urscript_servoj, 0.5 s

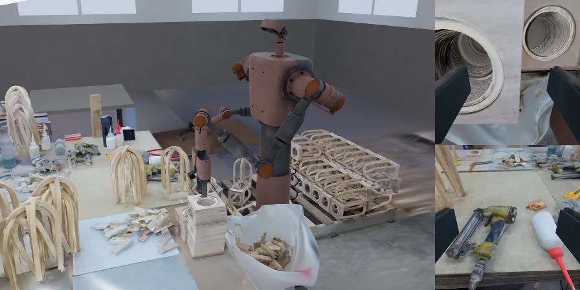R joints 60 -74 -79 -120 20 23 0, 371 -418 204, 93 -1 -36, -2 -100 -1, 78. L joints -121 -94 112 -100 -10 130 -24, 490 314 226, -1 0 -100, -5 -100 0, 62. Camera 938 1742 964, -32 -88 -34, -94 34 0
servoj([1.0541, -1.2984, -1.3815, -2.0944, 0.3449, 0.4075, 0.0013]) # right
rq_move(0) # right
servoj([-2.1058, -1.6450, 1.9519, -1.7474, -0.1766, 2.2663, -0.4266]) # left
rq_move(54) # left

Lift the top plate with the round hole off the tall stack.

servoj([1.0549, -1.3018, -1.3847, -2.0897, 0.3417, 0.4038, 0.0000]) # right
servoj([-2.1035, -1.6037, 1.9920, -1.7467, -0.2410, 2.2417, -0.4819]) # left
rq_move(119) # left
